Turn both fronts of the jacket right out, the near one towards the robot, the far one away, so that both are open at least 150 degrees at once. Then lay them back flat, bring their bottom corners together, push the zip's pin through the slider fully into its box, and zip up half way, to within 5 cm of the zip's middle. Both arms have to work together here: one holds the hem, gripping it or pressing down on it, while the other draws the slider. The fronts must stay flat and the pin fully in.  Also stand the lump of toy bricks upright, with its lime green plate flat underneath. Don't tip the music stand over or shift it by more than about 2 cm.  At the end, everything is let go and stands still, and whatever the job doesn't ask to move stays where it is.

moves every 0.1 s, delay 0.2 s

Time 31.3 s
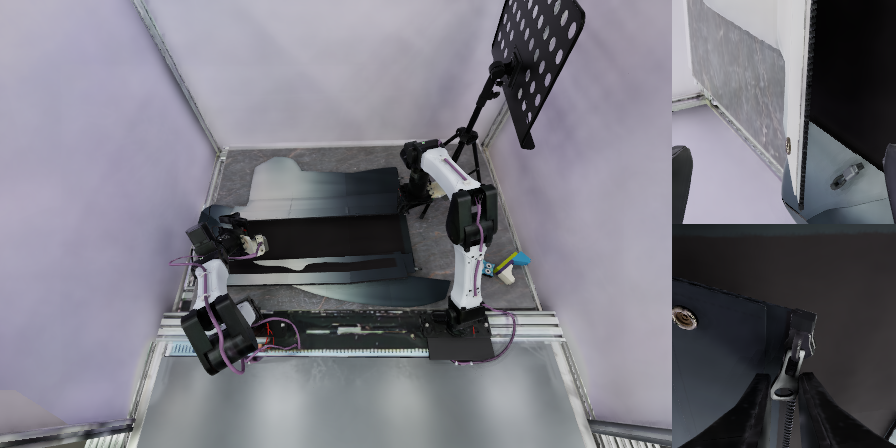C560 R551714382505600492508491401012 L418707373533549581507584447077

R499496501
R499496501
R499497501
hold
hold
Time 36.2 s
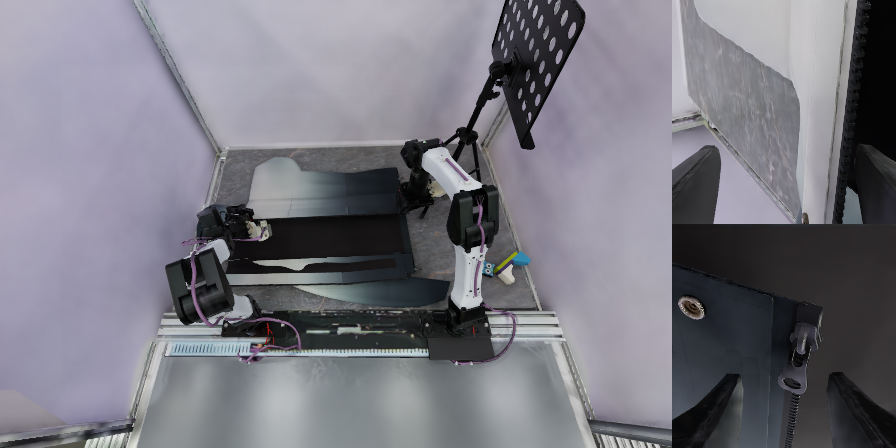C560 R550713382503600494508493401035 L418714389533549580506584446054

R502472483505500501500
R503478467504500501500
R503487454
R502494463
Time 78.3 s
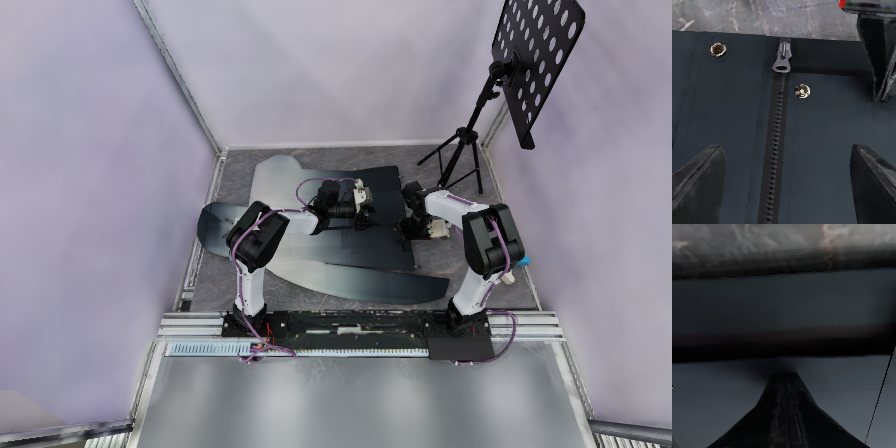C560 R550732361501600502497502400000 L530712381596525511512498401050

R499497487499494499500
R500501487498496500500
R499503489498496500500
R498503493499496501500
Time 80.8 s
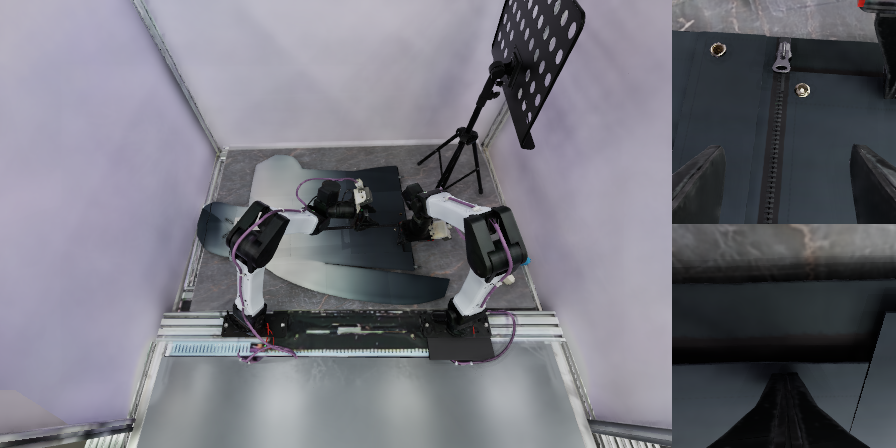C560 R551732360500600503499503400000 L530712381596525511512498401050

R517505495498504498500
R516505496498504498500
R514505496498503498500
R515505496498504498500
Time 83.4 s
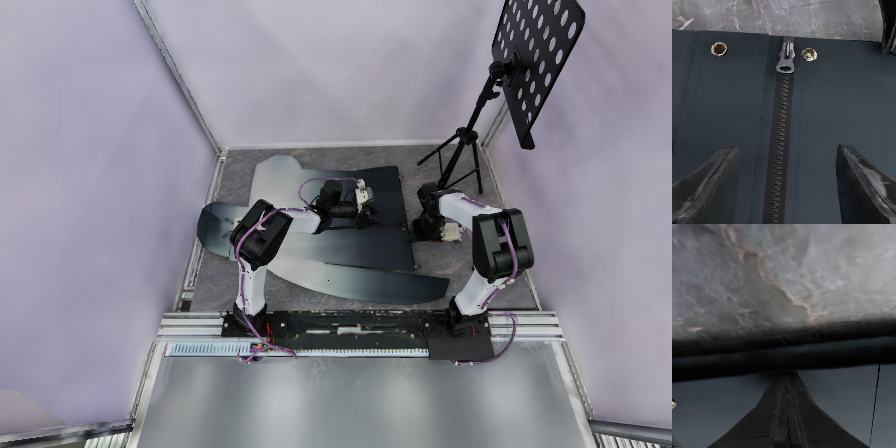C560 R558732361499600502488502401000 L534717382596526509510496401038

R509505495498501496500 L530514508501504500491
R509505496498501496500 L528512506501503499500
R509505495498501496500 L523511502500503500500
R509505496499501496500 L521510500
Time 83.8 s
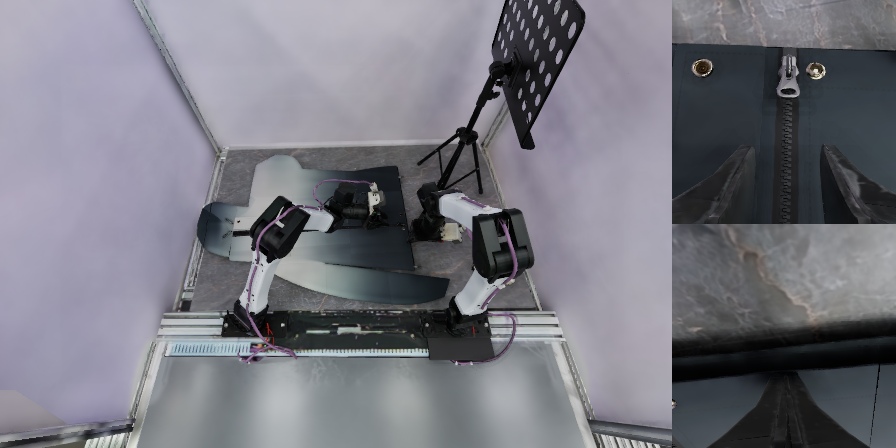C560 R558732361499600502488502401000 L543724384596527505506496400026

R509505496499501496500 L518507500501502500500
R509505496498501496500 L515505500
R509505495498501496500 L513504500500501500500
R509505495498501496500 L513503501500501500500
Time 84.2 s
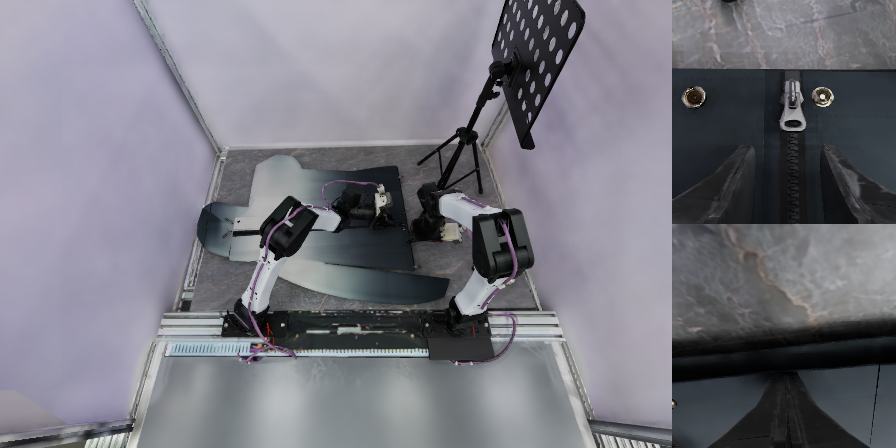C560 R558732361499600502488502401000 L548727384596527502504496400026

R509505495498501496500 L512504501500501500500
R509505495498501496500 L512504500500502500500
R509505495498501496500 L512505499
R509505495498501496500 L510504498
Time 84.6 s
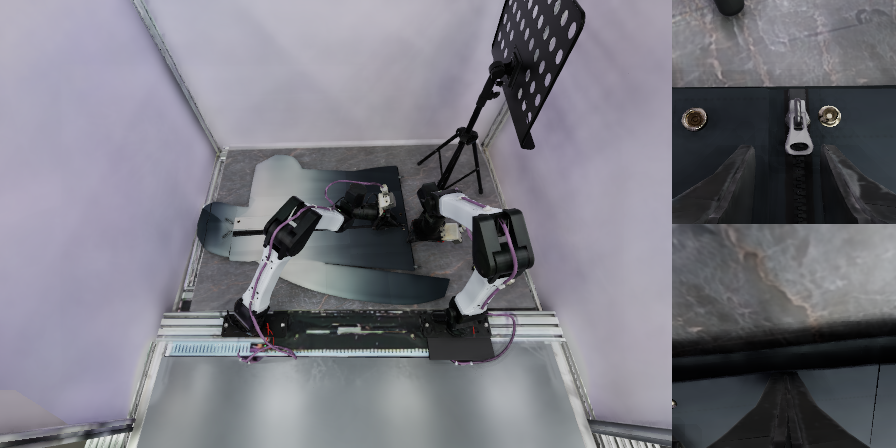C560 R558732361499600502488502401000 L551728385597526502503497400026

R509505495498501496500 L507503497
R509505495498501496500 L504503496
R509505495498501496500 L503502498
R509505495498501496500 L503502498
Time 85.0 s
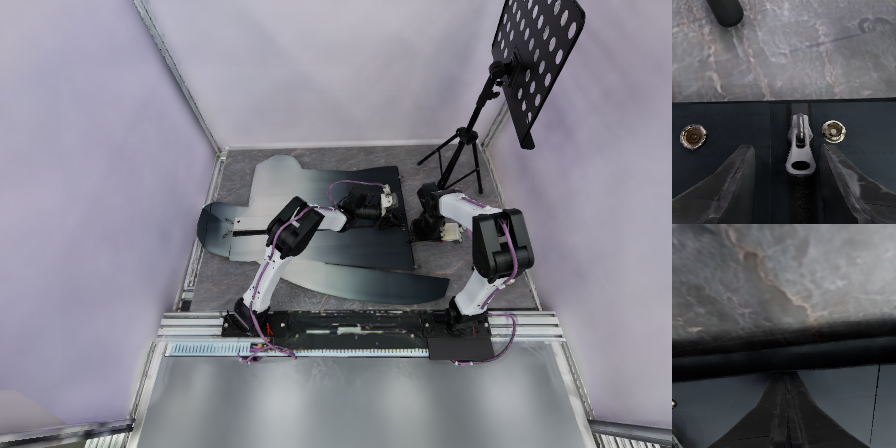C560 R558732361499600502488502401000 L552728385597526501502497400026

R509505495498501496500 L502501498
R509505495498501496500
R509505495498501496500
R509505495498501496500
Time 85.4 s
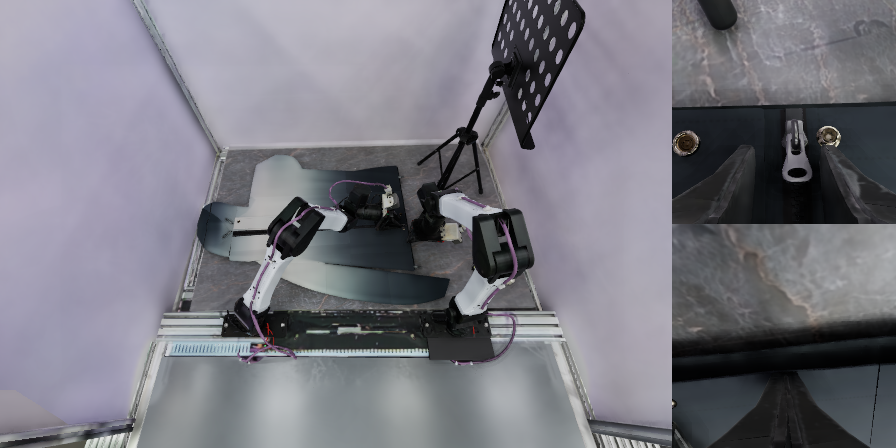C560 R558732361499600502488502401000 L553728384596526500501497400026

R509505496498501496500
R509505496498501496500
R509505496498501496500
R509505496499501496500
R509505496499501496500
R509505496498501496500 L500500501501500500473
R509505495498501496500 L500500501501500500473
R509505495498501496500 L500500500500500500483
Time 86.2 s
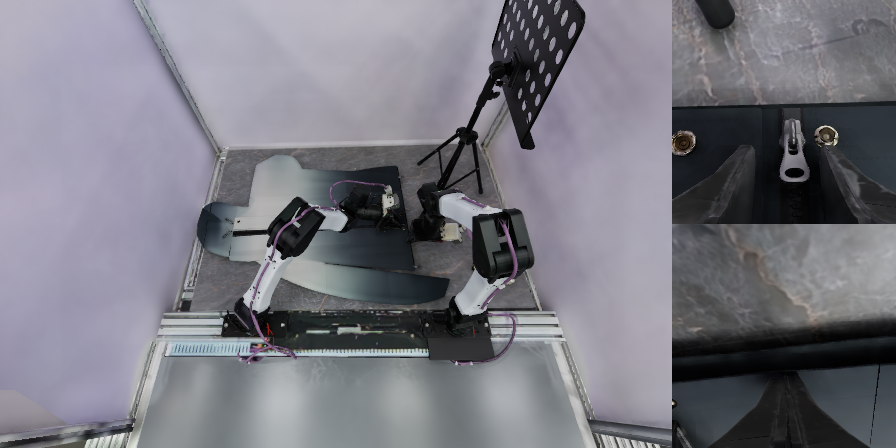C560 R558732361499600502488502401000 L553729384596527500501497400016

R509505495498501496500 L500500500500500499489
R509505495498501496500 L500500500500500499489
R509505495498501496500 L500500500500500499489
R505509495498501496500 L494500500
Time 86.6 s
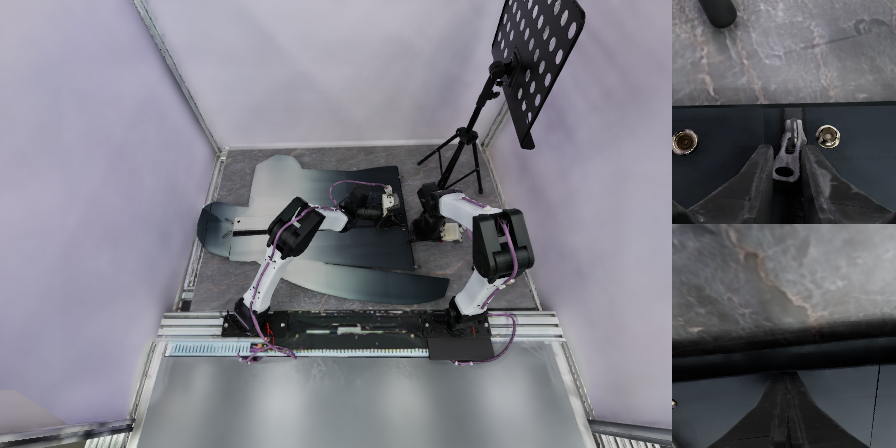C560 R558732361499600502488502401000 L553729385596527500501497400011

R502512495498501496500 L488500500
R502512494498501496500 L482500499
R503512494498501496500 L477500497
R504512495498501496500 L469500497
R504512495498501496500 L463500497498501502490
R504512495498501496500 L455501497498501502490
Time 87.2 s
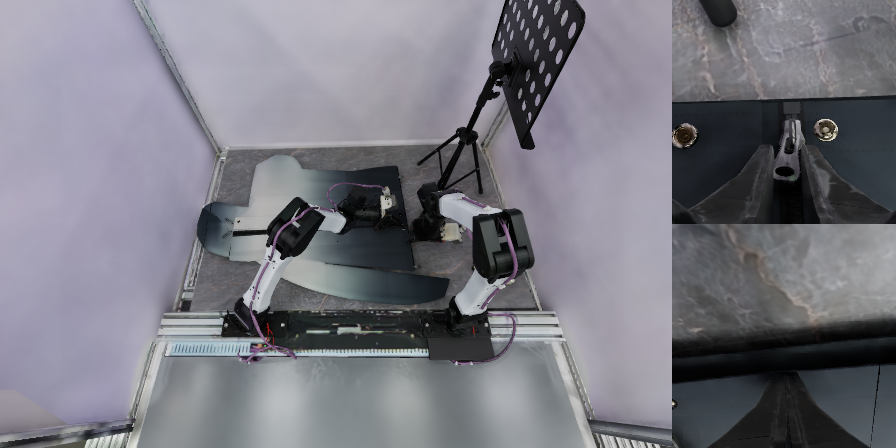C560 R558732361499600502488502401000 L551728384597524501502499400011

R504512495498501496500 L448500497
R504512495498501496500 L456500496
R504512495498501496500 L454500496
R504512495498501496500 L453500496
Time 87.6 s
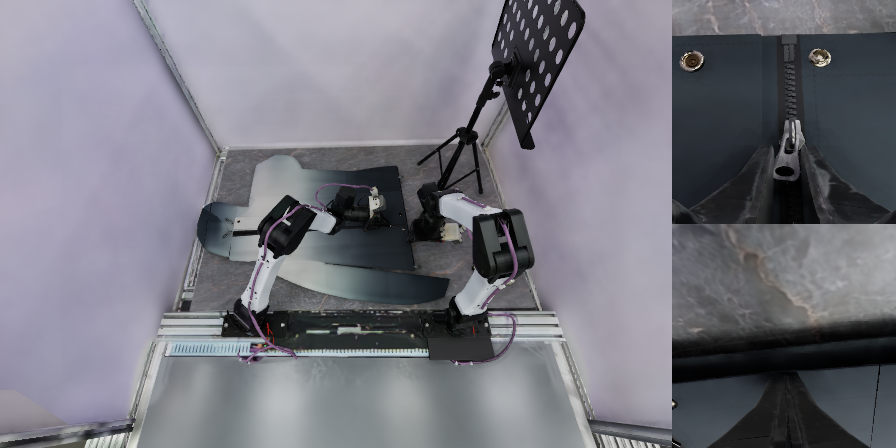C560 R558732361499600502488502401000 L539728384597525501502498400011

R504512495498501496500 L458500496
R504511495498501496500 L455500496
R504512495498501496500 L453499496
R504512495498501496500 L459499496
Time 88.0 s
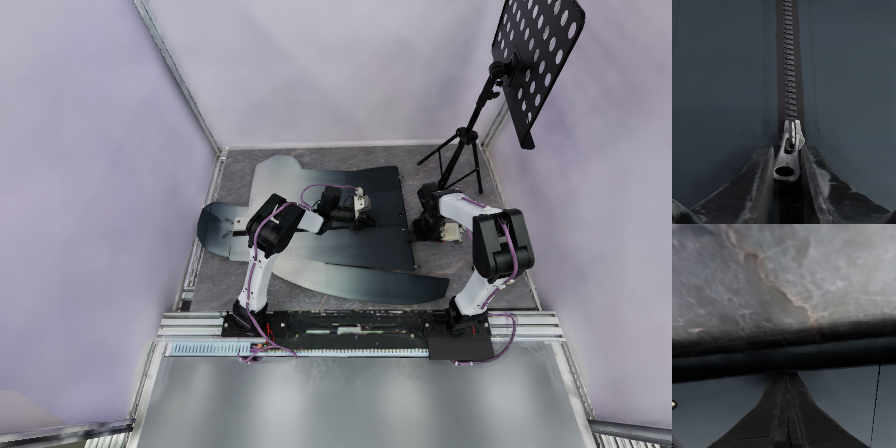C560 R558732361499600502488502401000 L529728383597524501501498400011

R504512495498501496500 L455499495
R504512495498501496500 L453499495
R504512495498501496500 L459499495
R504511495498501496500 L455499495
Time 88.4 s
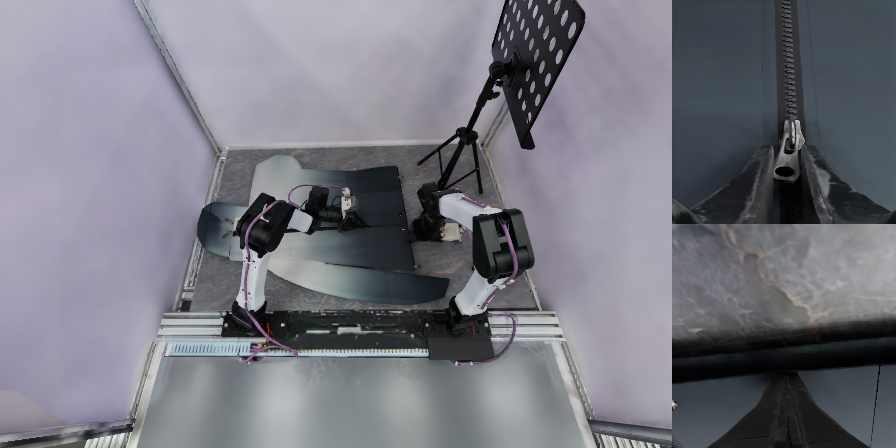C560 R558732361499600502488502401000 L518728383597525500501498400011

R504512495498501496500 L454499495
R504511495498501496500 L460499495
R504511495498501496500 L456499494
R504512495498501496500 L454498494
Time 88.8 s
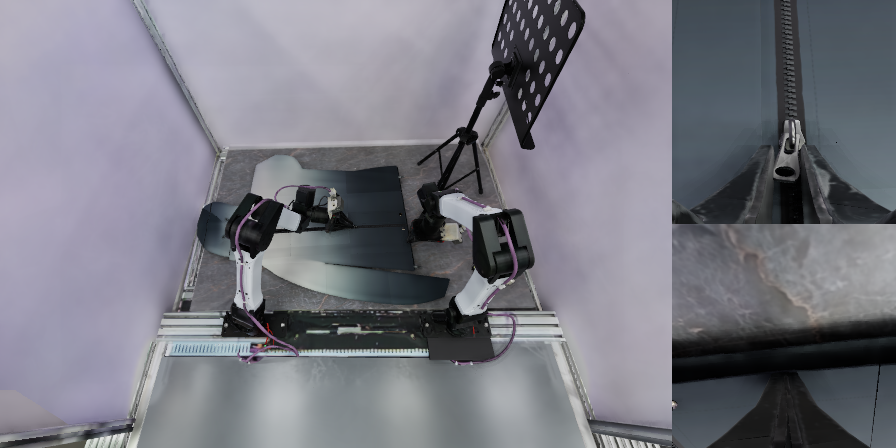C560 R558732361499600502488502401000 L507728383597525500501496400011

R504512495498501496500 L460498495
R504512495498501496500 L458498494
R504512495498501496500 L461498494
R504512495498501496500 L461498494
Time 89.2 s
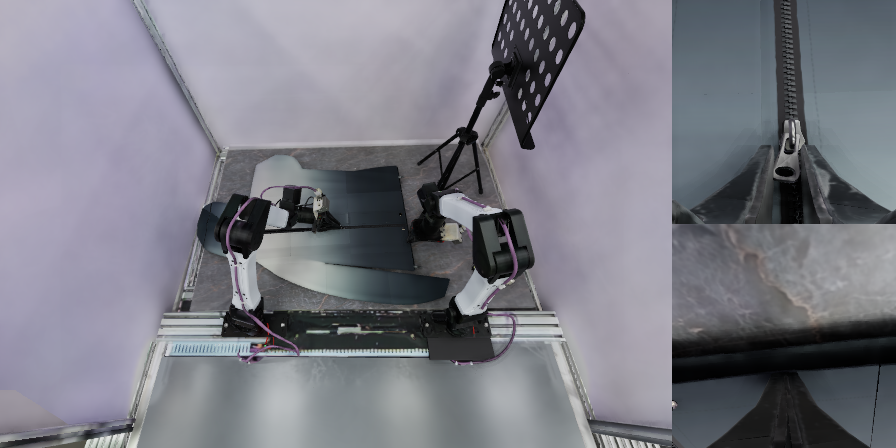C560 R558732361499600502488502401000 L497728382597524500501496400011

R504511495498501496500 L470498494
R504511495498501496500 L475498494
R504512495498501496500 L478498495
R504511495498501496500 L478497494
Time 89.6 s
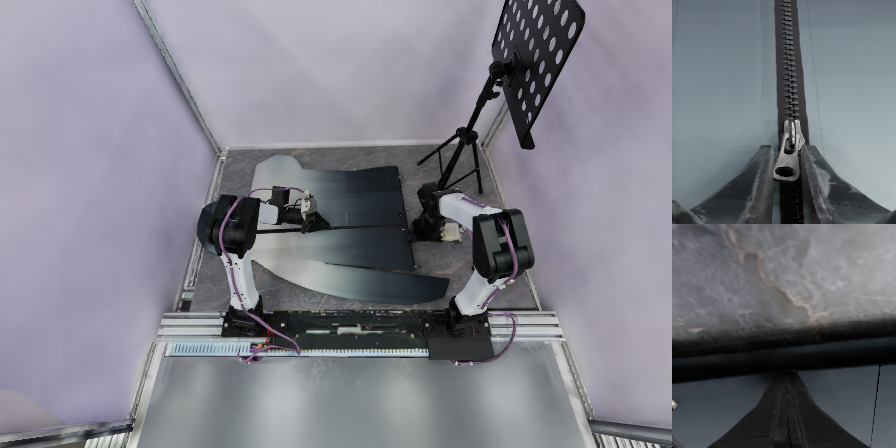C560 R558732361499600502488502401000 L488728382597524500500498400011

R504512495498501496500 L479498494
R504512495498501496500 L482498494
R504512495498501496500 L484497495
R504512495498501496500 L485497495
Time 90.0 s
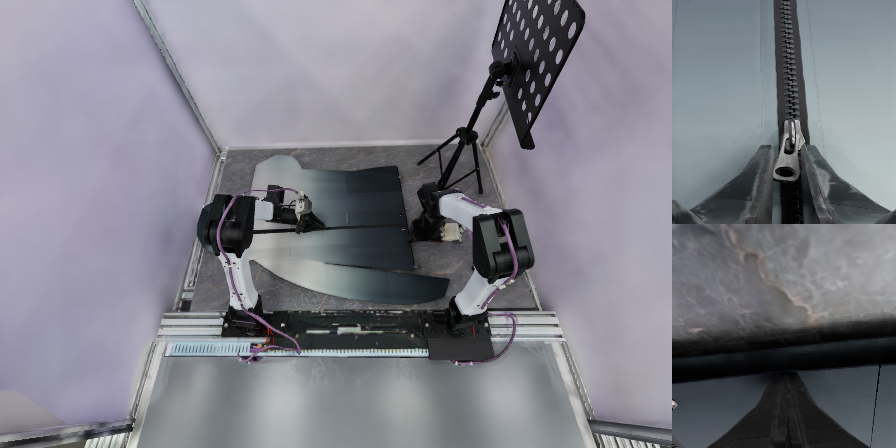C560 R558732361499600502488502401000 L484728382597525500500499400011

R504512495498501496500 L485498495497500500490
R504511495498501496500 L487498495497500499490
R504511495498501496500 L490499494496500499490
R504512495498501496500 L492499495496499499490
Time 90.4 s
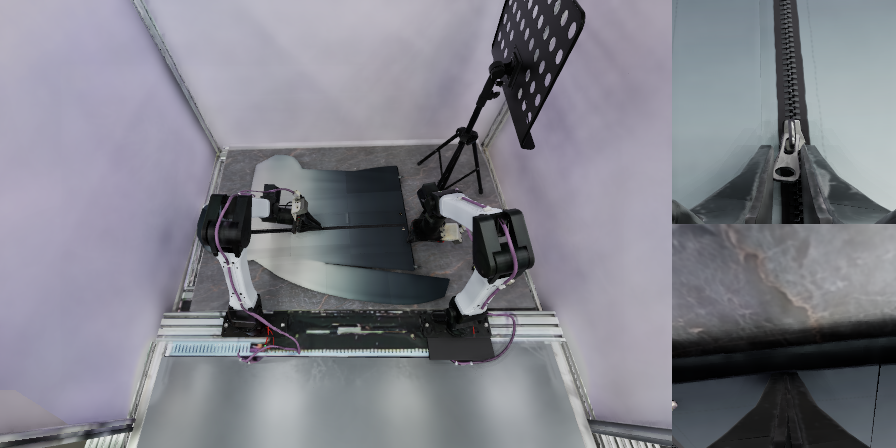C560 R558732361499600503488502401000 L481727382596526500500500400011

R504512495498501496500 L494499495496499498490
R504511495498501496500 L495499496496499498490
R504511495498501496500 L495498496496499498490
R504511495498501496500 L495498496496499498490
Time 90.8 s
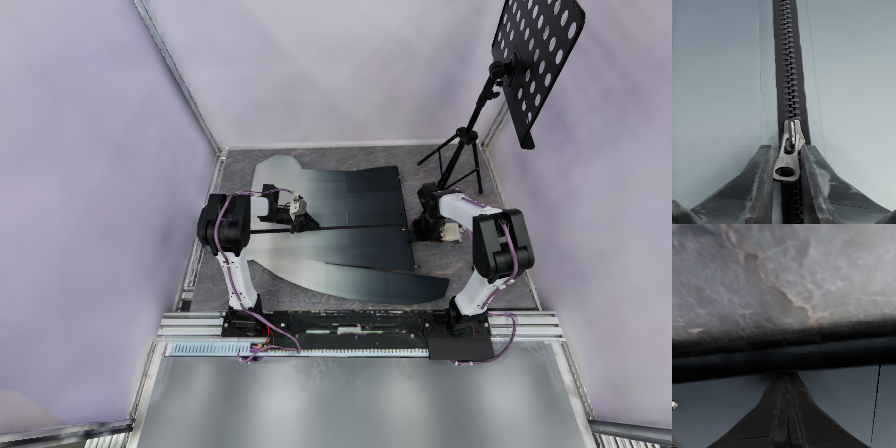C560 R558732361499600503488502401000 L480728382596527500499501400011

R504511495498501496500 L496498496496499498490
R504511495498501496500 L499498496497500498490
R504511495498501496500 L501498496497501498490
R504511495498501496500 L502498496
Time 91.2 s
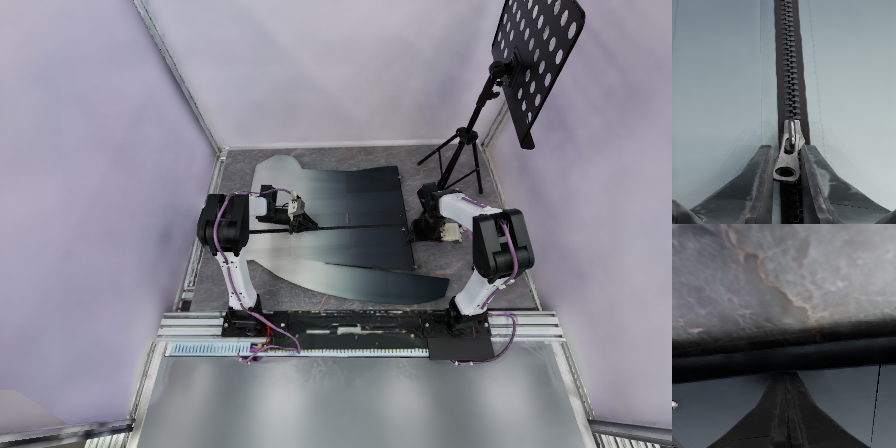C560 R558732361499600503488502401000 L478728382596527501501499400011

R504511495498501496500 L502498496
R504511495498501496500 L502498496
R504511495498501496500 L502498496
R504511495498501496500 L502499497
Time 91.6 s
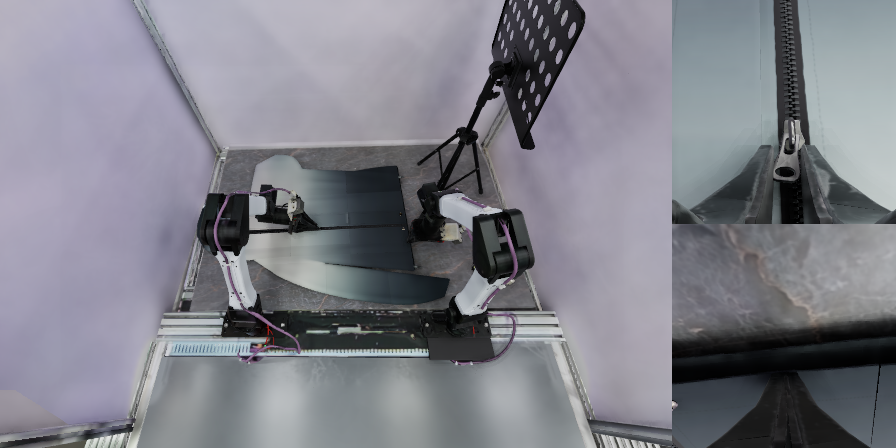C560 R558732361499600503488502401000 L478728381596526500500499400011

R504511495498501496500 L502499497
R504511495498501496500 L502499497
R504511495498501496500 L502499498
R504511495498501496500
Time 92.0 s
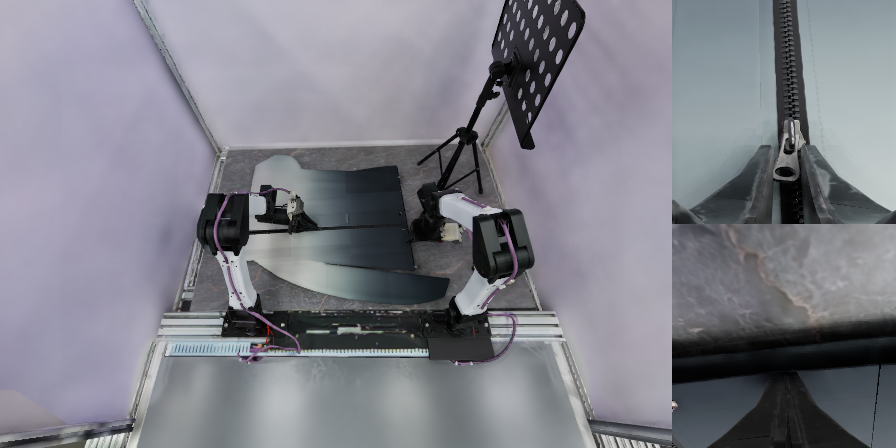C560 R558732361499600503488502401000 L478727381597526500500498400011

R504511495498501496500
R504512495498501496500
R504511495498501496500 L501500499500500500514
R504511495498501496500
R504511495498501496500
R504511495498501496500 L500502501501500501491
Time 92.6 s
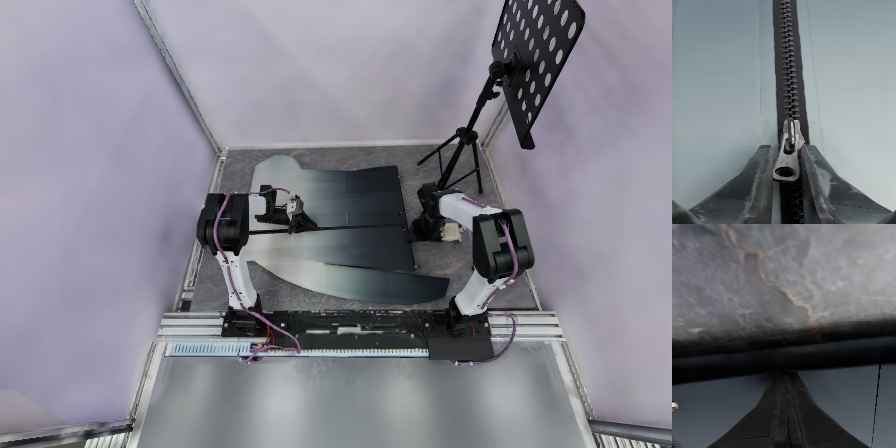C560 R558732361499600503488502401000 L478727381597524499500496400022

R504511495498501496500 L500503502502500502490
R504512495498501496500 L500503502502500502492
R504511495498501496500 L500503501
R504511495498501496500 L499503501
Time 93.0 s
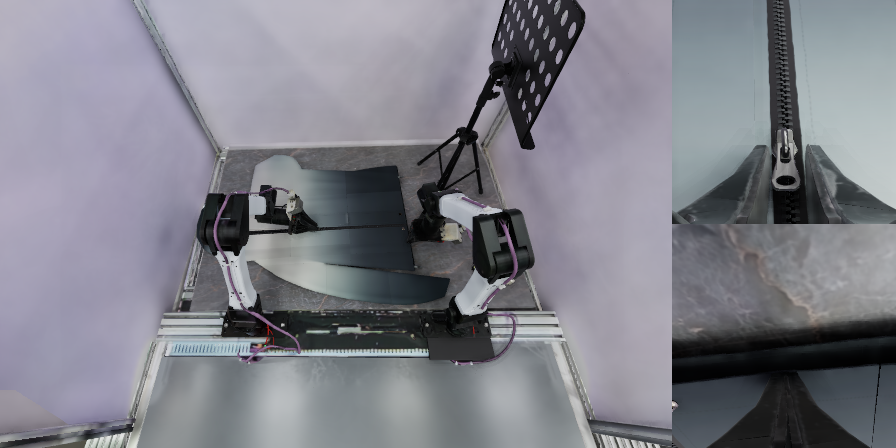C560 R558732361499600503488502401000 L479727380597524499500495400014

R504511495498501496500 L499502502
R504511495498501496500 L499501503502499502513
R504512495498501496500 L498501503502499502513
R504511495498501496500 L498501502502499502511
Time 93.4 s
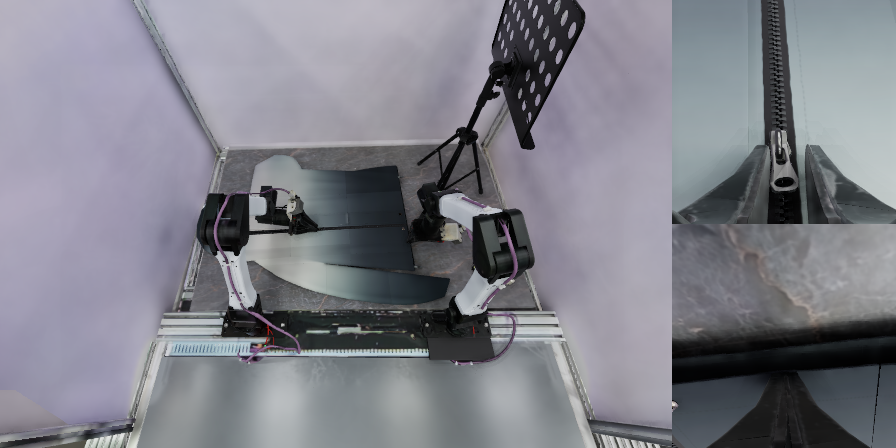C560 R558732361499600503488502401000 L479727380597524499500495400017

R504511495498501496500 L499499502
R504511495498501496500 L499498502
R504512495498501496500 L500498501
R503501496498501496500 L493485501
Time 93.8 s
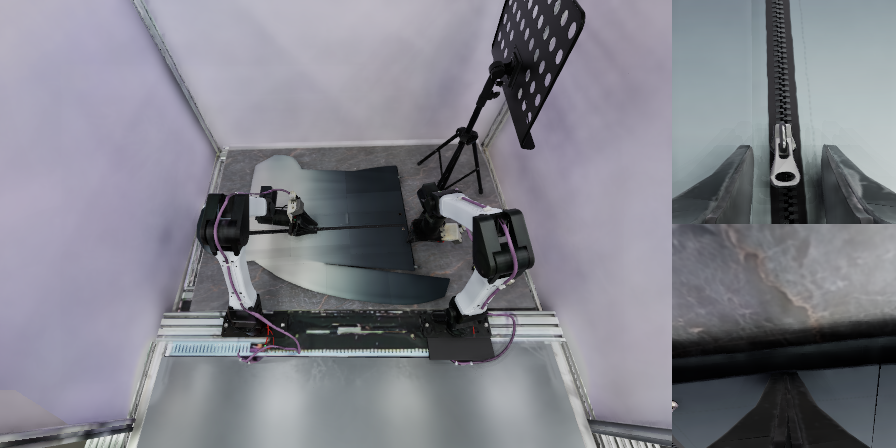C560 R558732361499600503488502401000 L478728380597525500501496400027

R502491497498501496500 L487473501
R501481498498501496500 L482464499500498501500
R500471501499501496500 L480458500501496502500
R508461500 L480462495500492505500
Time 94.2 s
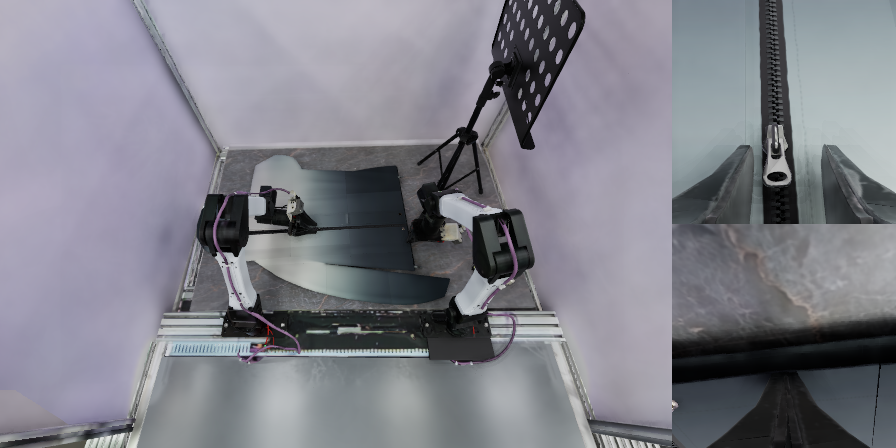C560 R559732361501600502487502401000 L477724380597526499501495400027

R514453498 L483468492498490507500
R521451494 L485476490496488508500
R529454491500500501500 L484482491493485509500
R532458488500501501500 L482485493492483510500
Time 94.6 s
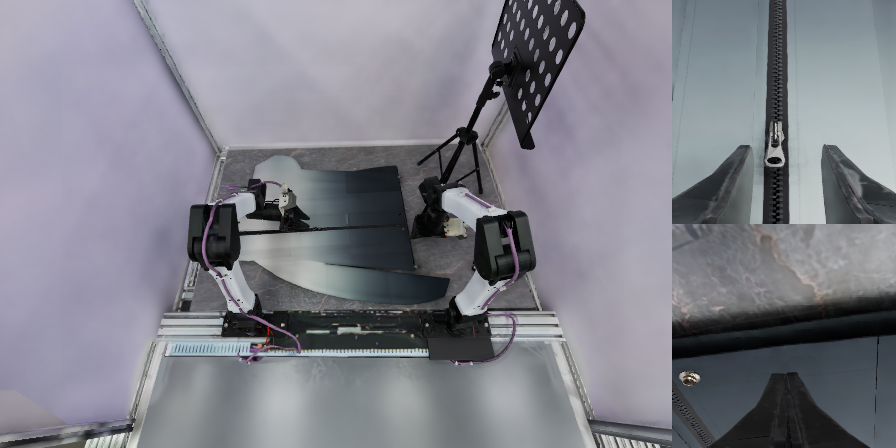C560 R563723362504600502485503401000 L472713377595531507508498400027

R527466487 L484488495493484509500
R529472485501504501500 L484487496494484509500
R531477485502507501500 L483487496494484509500
R531481486503510500500 L483489495493484509500
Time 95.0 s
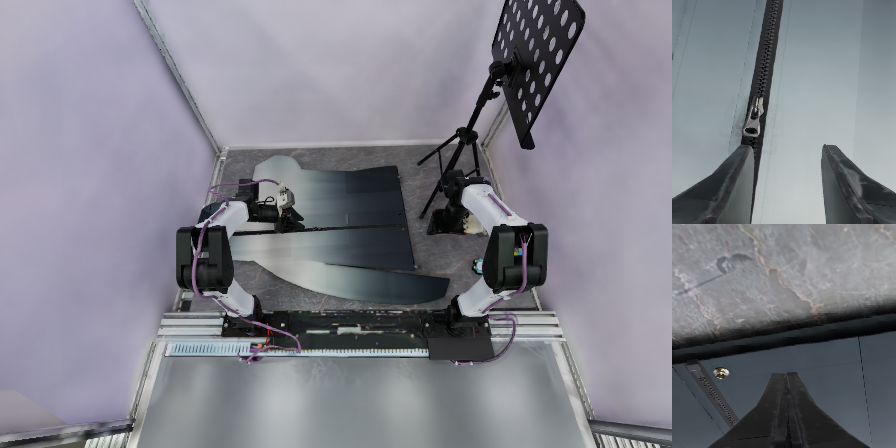C560 R574716360505600502479503402000 L468707374590540518522495403027

R534487482503511500500 L482488495494483510500
R534493479502512500500 L482488492492483510500
R531495481502511500500 L483492491491484509500
R532495483504512499500 L483491489491483510500
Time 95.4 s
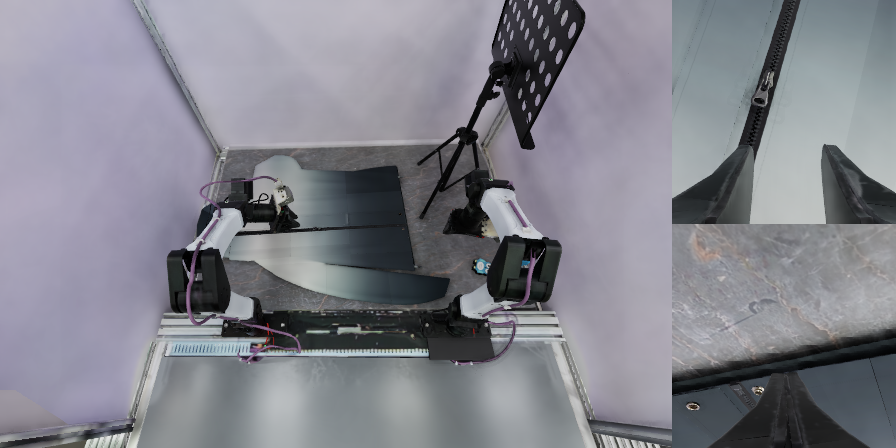C560 R586713357507600505464507407000 L464702373582549530536497407027

R533495485505512499500 L483490489491483510500
R528495486505510499500 L484490490492484509500
R531495486506512498514 L484486490493484510500
R530496485506512498506 L484483491493483511500
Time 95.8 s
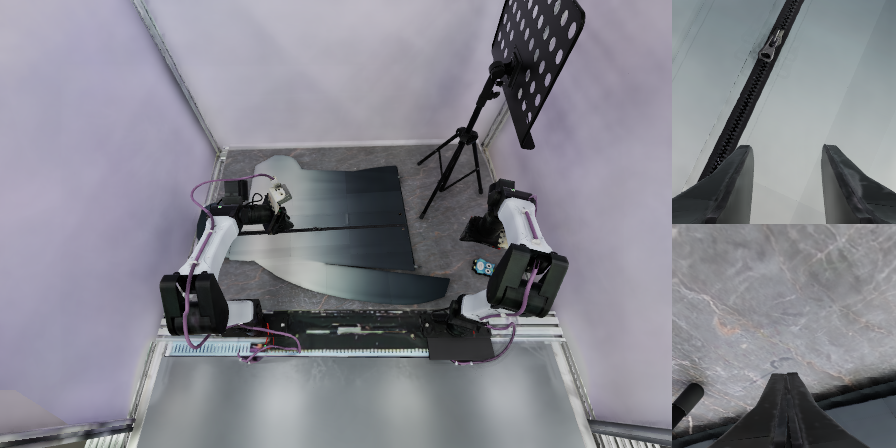C560 R598713351510599505448509415000 L459698369572558539551496414027

R525496487506510499505 L485482494494485510500
R528496484507512498507 L483478494495484511500
R528497483507512498513 L482478493495483511500
R522497486506510498510 L484483494495485510500
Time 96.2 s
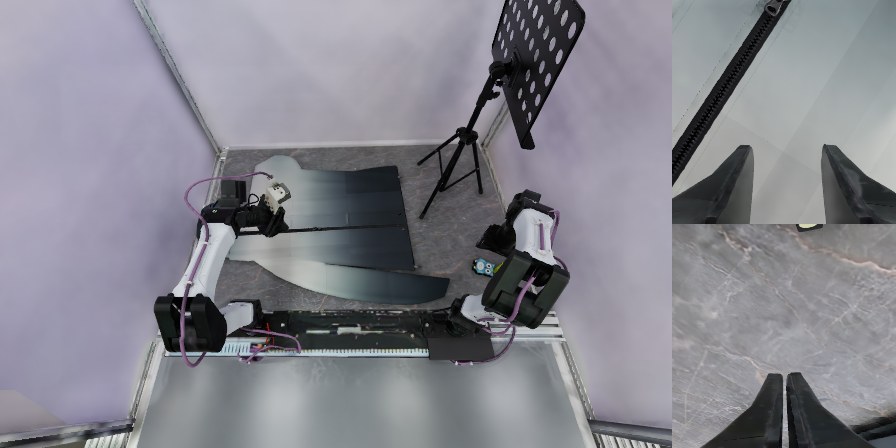C560 R608713346513599506436513425005 L455694366560566545562497422027

R524497484507511498514 L488487497497489507500
R524499483507512498513 L492493501498493504500
R519499485507510498510 L495496503498496502500
R520498484508510498515 L497495505
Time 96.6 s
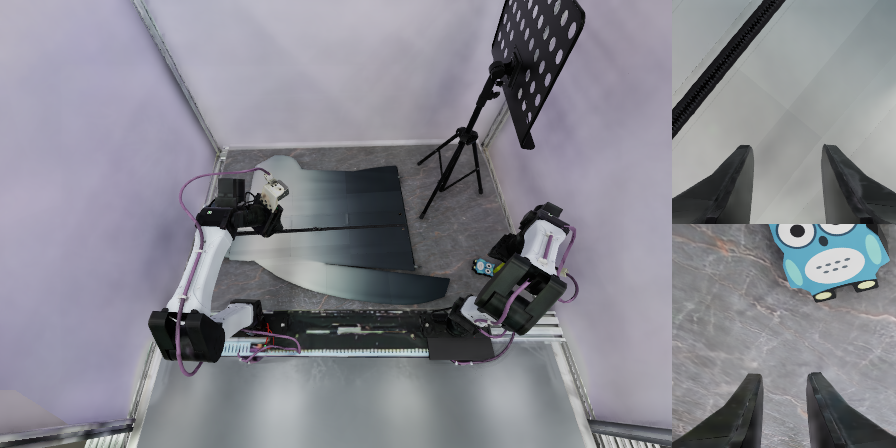C560 R616715339517598506424517437028 L452691363550572548571498429027

R517497487508509498514 L498494506
R518497488508509498510 L499493507
R512496494507505498500 L499494507
R508496498507503498514 L499497505
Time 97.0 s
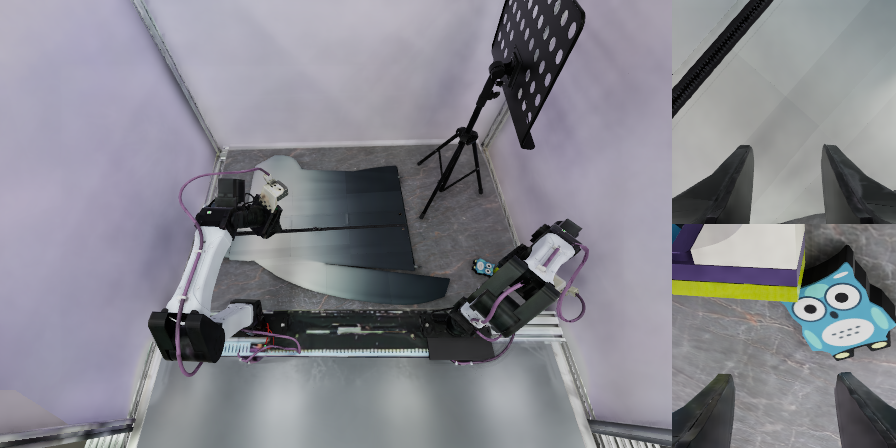C560 R624716332521598506415521451042 L451690363549573548572498430027

R506496500507502498514 L500500502
R507496499507503499510
R507495499507502499500
R506495501507501499500
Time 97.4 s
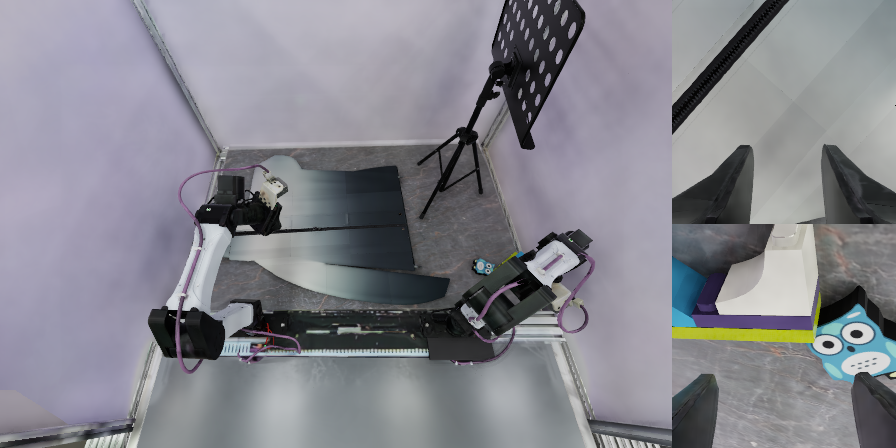C560 R627717329523597506412523458055 L451690364548573548572499430027

R504496502506500499500
R504496502506500499500
R504495503506500499500
R503495503506500499500
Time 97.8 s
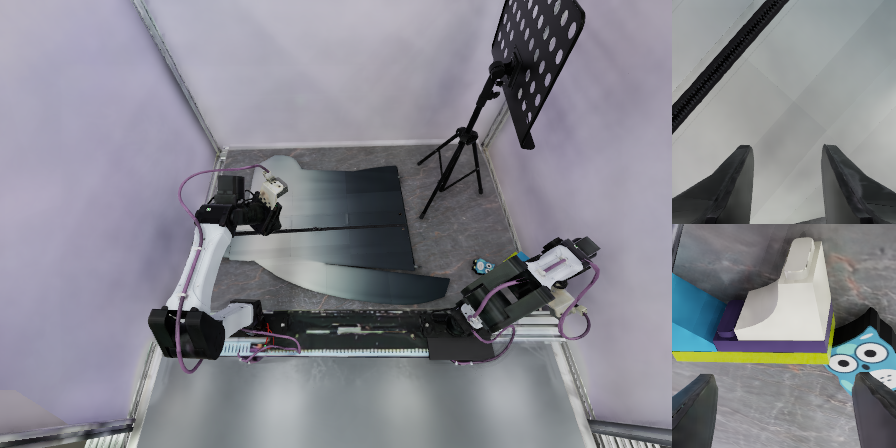C560 R629717326524597506411525462055 L451690364548573548572499430027

R501495506506499499500
R499495507505497500500
R498495508505497500500
R498494508505497499500
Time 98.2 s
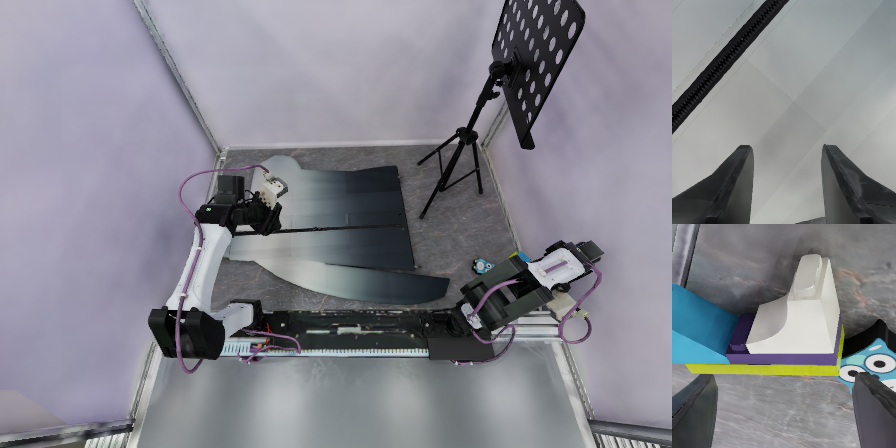C560 R631718325525597506410525465055 L451690364548573548572499430027

R498494508505497500500
R498494508505497500500
R498495507505497500500
R499495506503498499500
R500496504
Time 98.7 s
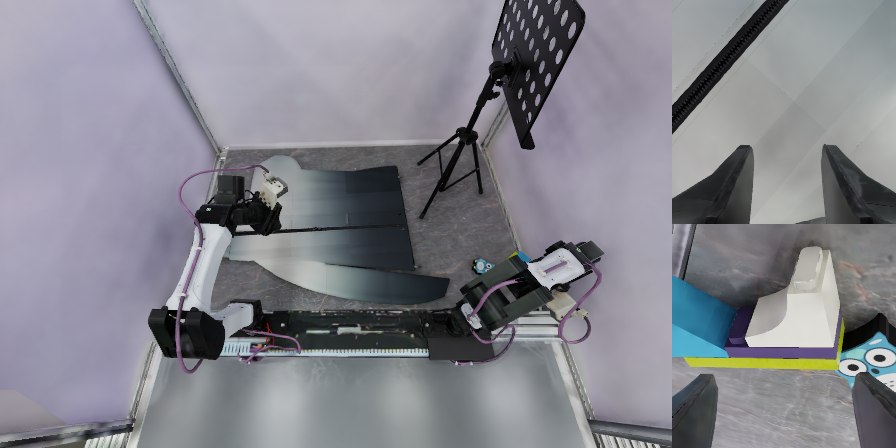C560 R630717326524597509410526464055 L451690364548573548572499430027

R501498502
hold
hold
hold
